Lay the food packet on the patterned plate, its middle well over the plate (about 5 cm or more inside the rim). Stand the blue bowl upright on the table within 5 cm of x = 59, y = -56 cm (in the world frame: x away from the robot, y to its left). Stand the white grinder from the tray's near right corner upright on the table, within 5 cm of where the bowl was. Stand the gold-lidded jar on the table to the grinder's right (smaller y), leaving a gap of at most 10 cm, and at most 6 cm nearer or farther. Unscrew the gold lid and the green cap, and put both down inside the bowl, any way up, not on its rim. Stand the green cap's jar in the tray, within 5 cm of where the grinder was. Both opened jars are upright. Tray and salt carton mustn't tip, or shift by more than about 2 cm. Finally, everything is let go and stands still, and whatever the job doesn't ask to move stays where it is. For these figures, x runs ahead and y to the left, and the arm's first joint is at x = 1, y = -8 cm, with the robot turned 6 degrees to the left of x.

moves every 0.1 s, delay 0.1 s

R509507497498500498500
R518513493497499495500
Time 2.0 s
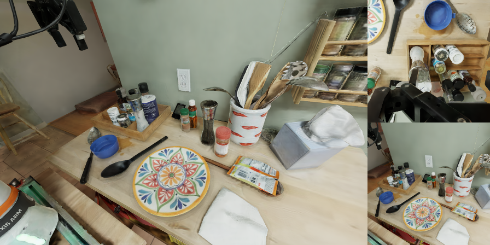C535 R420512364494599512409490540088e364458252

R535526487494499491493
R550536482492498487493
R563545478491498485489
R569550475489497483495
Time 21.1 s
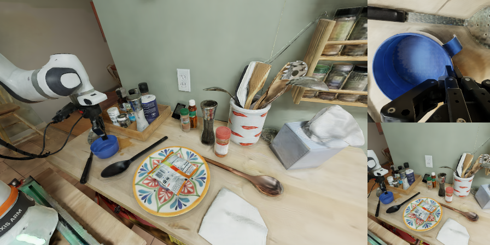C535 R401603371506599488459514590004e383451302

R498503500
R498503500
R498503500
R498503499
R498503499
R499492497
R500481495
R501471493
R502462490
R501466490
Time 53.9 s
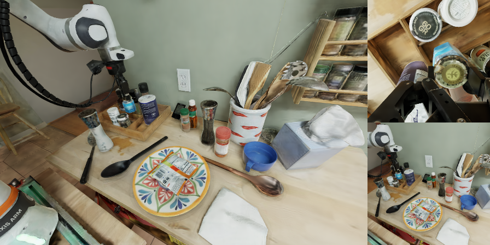C535 R424571410500600500442500582051e389453309

R500502500
R500502500
R500502500
R500502500
R500502500
R500502500
R500502500
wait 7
R502488499501509500490
R504476498501517500490
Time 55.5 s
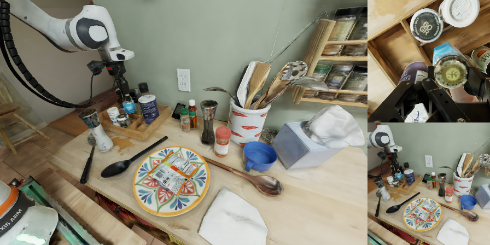C535 R424572410500600499443501582051e389452308

R514465487501529500490
R523456475500538500490
R522463459499544500490
R519474447499548500490
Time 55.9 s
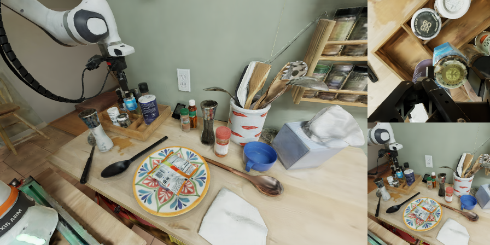C535 R428566407500600500466500594051e387451305

R505494435500549500490
R494511425500549500490
R487523420500549500490
R486529421501550498490
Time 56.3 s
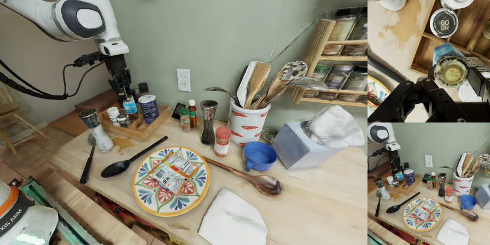C535 R432564391498600498513502599051e383450295

R491532423501551497490
R494534425502551497490
R498534434502546496490
R500533442502542496490
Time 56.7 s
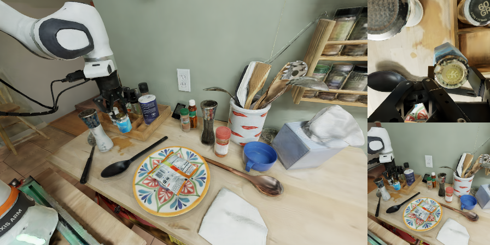C535 R429575370497600498558504581051e377449284

R501533458502531496490
R502534472502521496490
R502530485501512497490
R502528492501507497490
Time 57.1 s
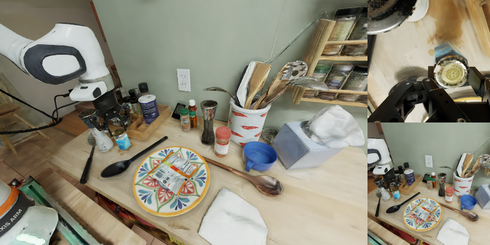C535 R429585358498600499579502562051e374450282

R503525498500505498490
R504523500500504499490
R504516500500503499490
R504510500500503499490
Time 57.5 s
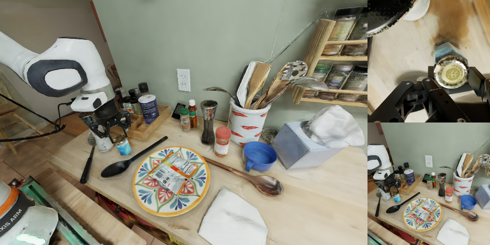C535 R428592356499600500580501559051e376449285

R504506499
R504506499
R504506499
R504506499
R503506499
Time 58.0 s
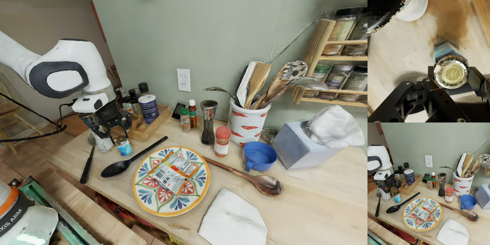C535 R429592357499600500581501559051e377449286

R502507499
R500507498
R500507498
R500507498
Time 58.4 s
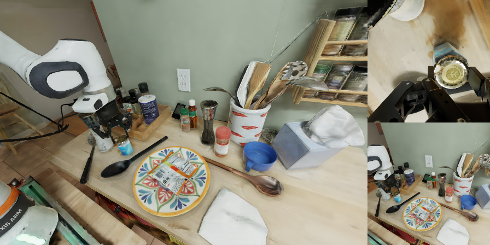C535 R429592357500600500582500558051e376449287

R497510495498500501490
R493513491497500502490
R494513491498495502490
R494513491498490502490
R494513491498469502490
R495513491498450502490
R495513491498435502490
R495513492498429502490
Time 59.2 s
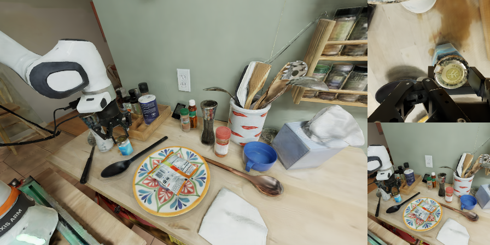C535 R430592357500600501562500579051e377449287

R495513492498426502490
R495513492498424501490
R495513493498424501490
R494513493498424501490
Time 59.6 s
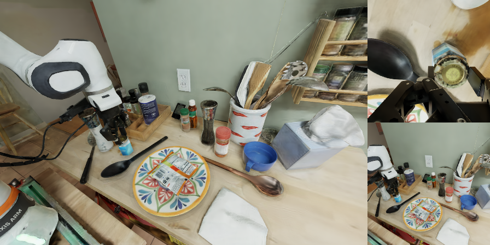C535 R430592357499600501495499600051e379449285

R494513493498424501490
R494513494498423501490
R494513494498423501490
R494512494498423501490
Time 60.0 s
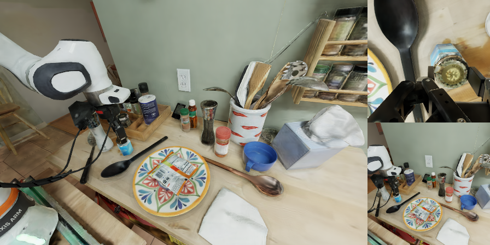C535 R430592357500600501429499570051e382449284

R494512494498423501490
R493512494498423501490
R494510495497445501490
R495508495497466501490
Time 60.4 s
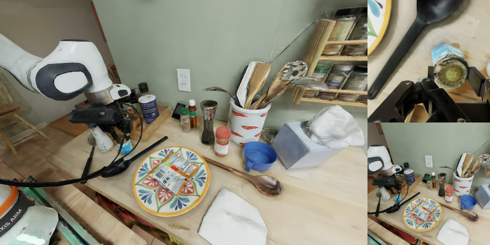C535 R430593358500600502400500505051e385449283

R497503497497482500490
R500499499498489499490
R500490499498493499490
R500481498498494500490
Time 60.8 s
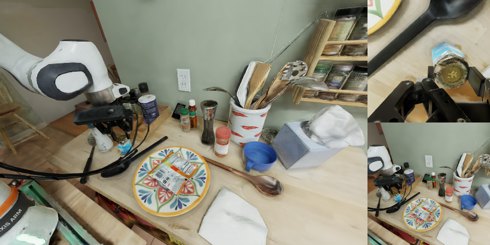C535 R430593358500600502401500487051e385449282

R500473498498495500490
R499465499498495500490
R499468499499496500490
R498475498499496500490
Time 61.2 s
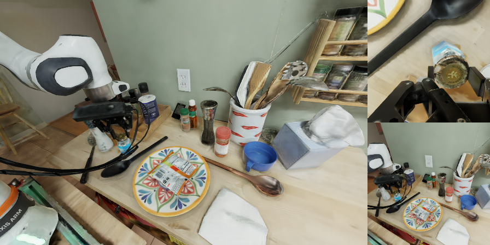C535 R430589358500600500401500486051e385449280

R498482497499496499490
R498487497499496499490
R498489496499496499490
R498490496498496500490
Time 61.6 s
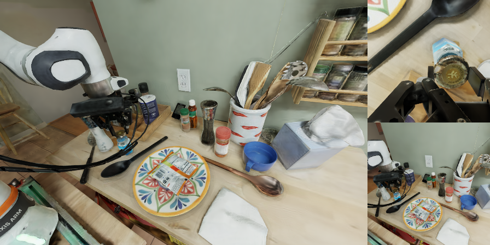C535 R431586359500600501401500485051e383450276

R498490497499497500490
R498492499
R499495500
hold
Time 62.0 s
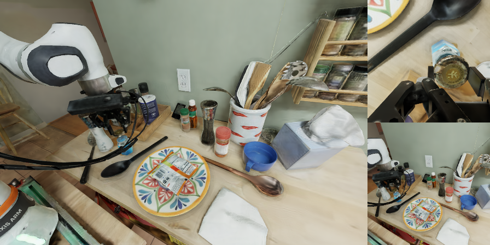C535 R430584358500600500402500483051e382450274

hold
R500503500
R500503500
R500503500
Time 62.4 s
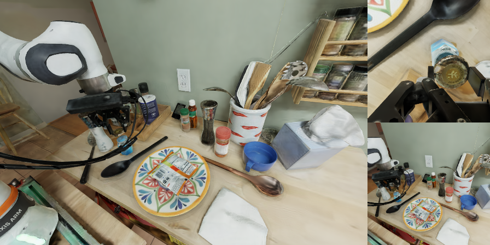C535 R430583358500600500402500482051e382450272

R501503500
R501503500
R501502500
R501502500
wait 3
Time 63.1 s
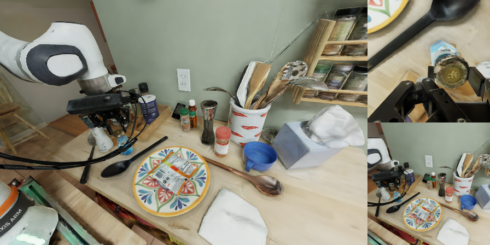C535 R430584357500600500402500482051e383450273

R501500502
R501500502
R501500502
R501500502
R513498500501503499490
R524496498502506499490
R545493493503512499490
R563491488503516498490
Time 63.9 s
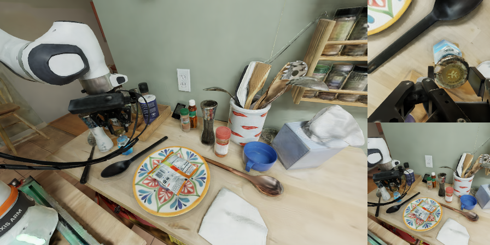C535 R433583358500600501401500485051e383450273

R578490484504519498490
R585490483504521497490
R588491483504522497490
R588492484504522498490
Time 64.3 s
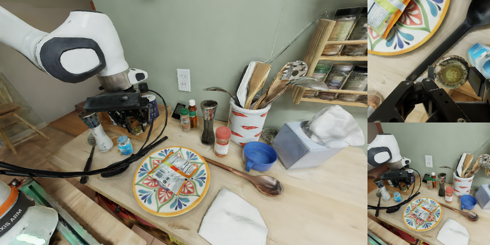C535 R454579353503600505400502504051e386450276

R587493486505522498490
R588493487505523498490
R589494487504523498490
R590495487504522498490
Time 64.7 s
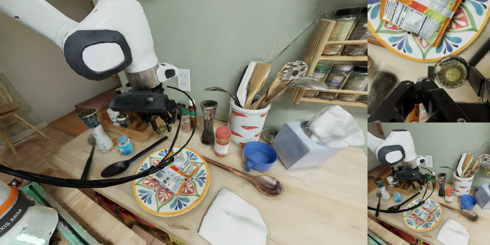C535 R480576348507599509404504527051e392450284

R591496488504522498490
R592498488504521498490
R592500487504522499490
R592501487504522499490
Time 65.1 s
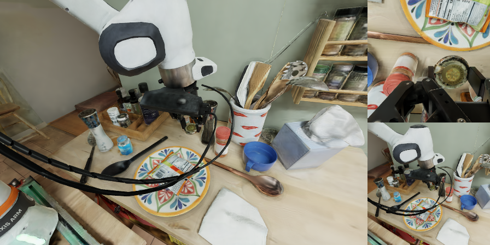C535 R505573343512598513412504548051e401452297

R591503487504523500490
R590504487504524501490
R589507489505523501490
R587510491506523501490
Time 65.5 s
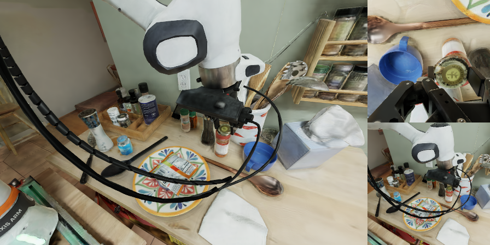C535 R531572337519597513425505566051e413460310

R575521497506520502490
R564531502505517502490
R548542507505512503490
R536548511504508503490
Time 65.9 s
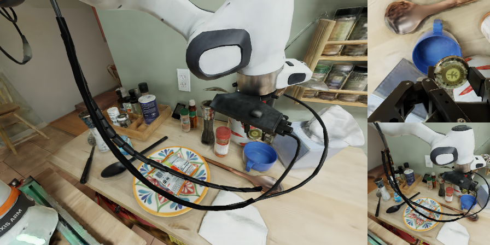C535 R552576334523597513438504578051e427471318

R524543512504506503490
R518535511504505502490
R513520509504504501490
R510507507505504500490
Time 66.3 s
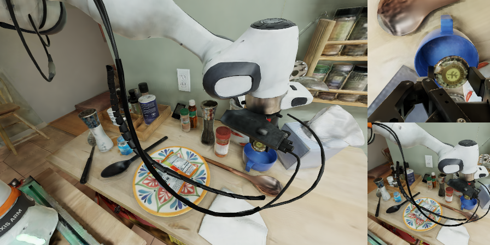C535 R558590336521597511440504580051e435481322

R508499505505504500490
R507496505505504500490
R505496504505504500490
R504498504505504500490
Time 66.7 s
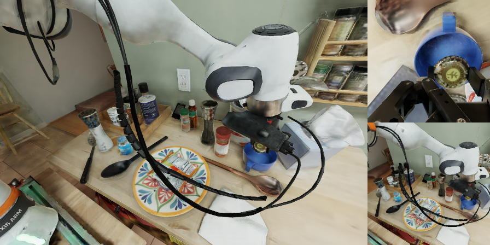C535 R559591337521597511440504580051e436483323

R503499503504504501490
R501499502503503501490
hold
R499500502
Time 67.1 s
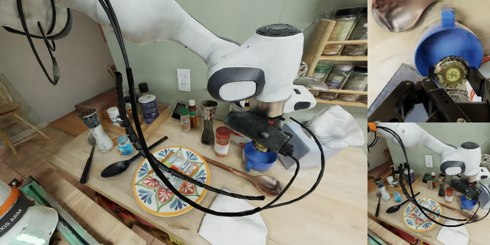C535 R561591337521597514443501582051e437483321

R498500501
R498500501
hold
hold
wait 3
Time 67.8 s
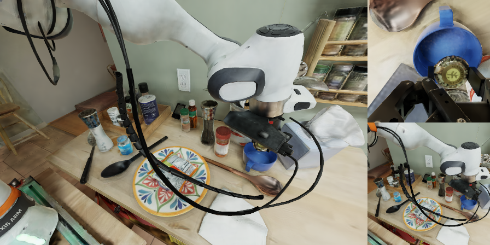C535 R561591338521597515443500582051e437483321

hold
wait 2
R502508500
R504516501
R506526502
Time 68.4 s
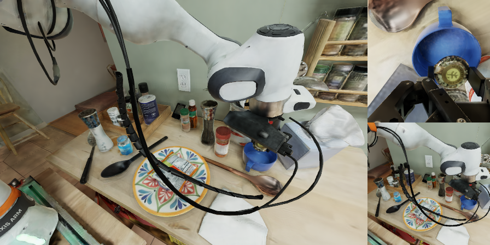C535 R560591338520597515443500582051e438483321

R509535504
R512539504
R516540504
R517534503500499496490
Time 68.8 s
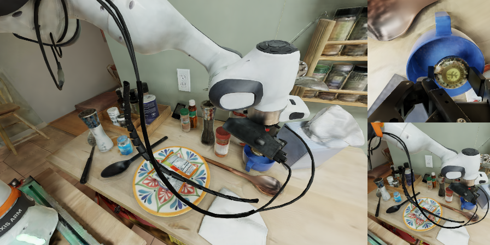C535 R560599339518597515443498582051e440487322

R517529502500499496490
R515519501500499496490
R513510500500499496490
R511504500500498496490
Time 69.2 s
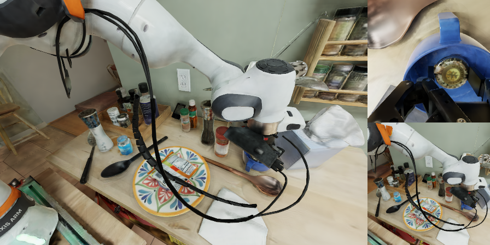C535 R561607340517597515444498583051e443493323

R510502500500498496490
R509502500500498496490
R508503500500498496490
R506503500499499497490
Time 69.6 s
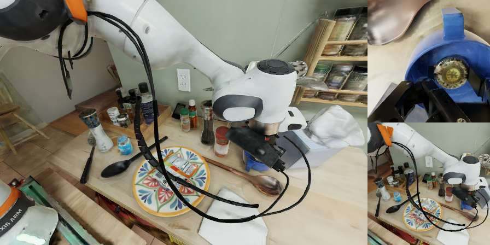C535 R563607340519597515443498582051e444493323

R504503499
R502502500
hold
hold
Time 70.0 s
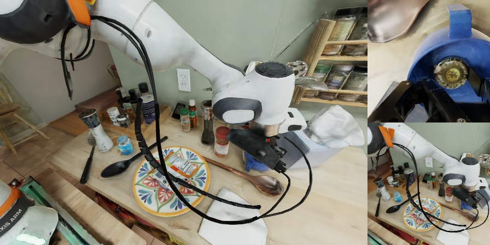C535 R564608340521597515443500582051e444494323

hold
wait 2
R499499500500500500514
R499499500500500500507
R499499500500500500507
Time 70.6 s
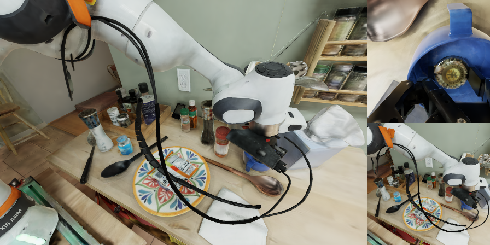C535 R564608340521597515443500582053e444494323

hold
hold
hold
hold
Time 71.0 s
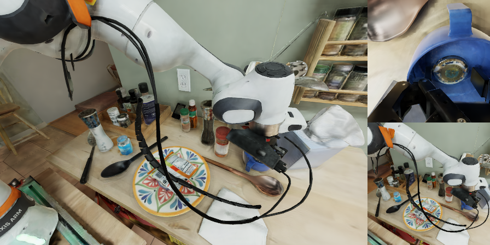C535 R564608340521597515443500582057e444494323

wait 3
R497488498
R494477497
R489460494
R483447490
R471445485
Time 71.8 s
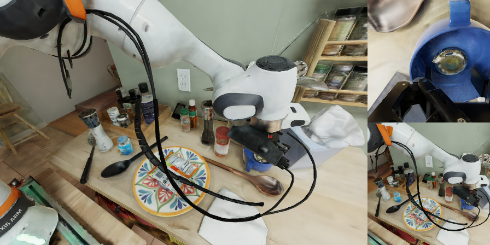C535 R566603340523596515443501582057e443492322

R459449482498500505500
R442452475498501507500
R428454470497502509500
R414455473497503510500
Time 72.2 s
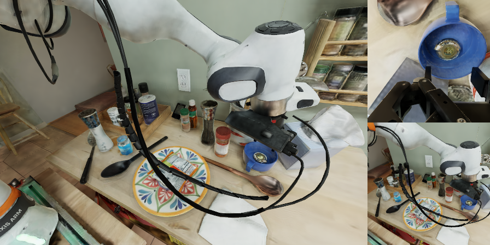C535 R561587335524596514442503582057e435480320

R405455479497503511500
R398461498498503511500
R394467513498504511500
R395477530498504510500
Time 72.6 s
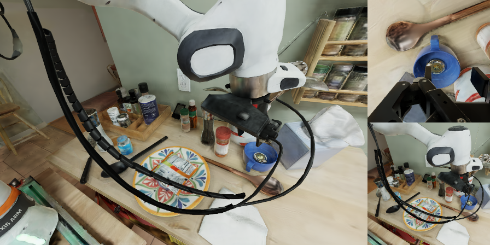C535 R542574331519598509444503583057e421465314

R399484540498503509500
R405490546498503509500
R412493548498503508500
R422493552498504508500
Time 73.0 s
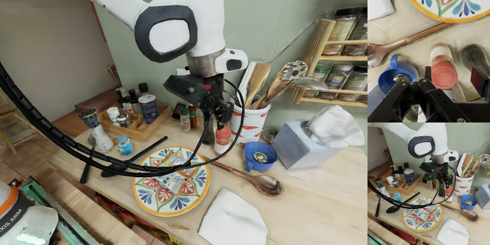C535 R517569345513599507445502583057e406456306

R429493555497504507500
R443490561496504508500
R456489565495504508500
R476487564494504507500
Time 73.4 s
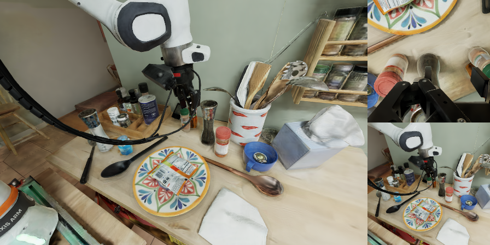C535 R498567365507600507446498584057e401453304

R494486563493505506500
R505499554493505505500
R510512547493505505500
R509524530494504504500
